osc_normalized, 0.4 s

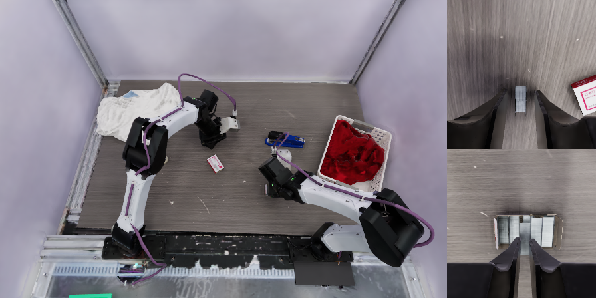R 204 -174 30, 52 -2 -85, -1 -100 1, 12. L 406 61 17, 3 -41 -91, -99 -11 2, 29. Camera -166 -1 948, 50 2 -86, 1 -100 -1

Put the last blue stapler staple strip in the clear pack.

[0.001, 0.001, -0.002, 0.000, 0.000, 0.000, 0.83, -0.007, 0.003, 0.001, 0.001, 0.003, -0.011, 0.34]
